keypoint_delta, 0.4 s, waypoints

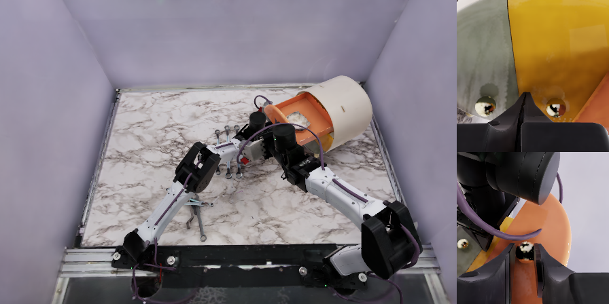R 137 742 545, -26 43 86, -21 -90 39, 22. L 249 850 633, 91 1 41, 1 -100 2, 0. Camera 954, -2 85 52, 100 3 0

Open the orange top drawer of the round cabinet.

R499499497506523491494476510 L487494491499505502499505502
